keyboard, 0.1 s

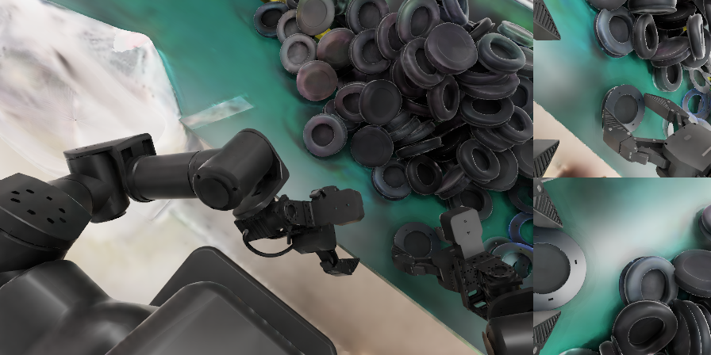R 316 777 97, -16 90 42, 93 -1 37, 95. L 171 722 107, 64 77 7, 11 0 -99, 108. Camera 793, 0 96 29, 100 0 0

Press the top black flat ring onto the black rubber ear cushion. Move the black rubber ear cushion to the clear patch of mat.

R> x7
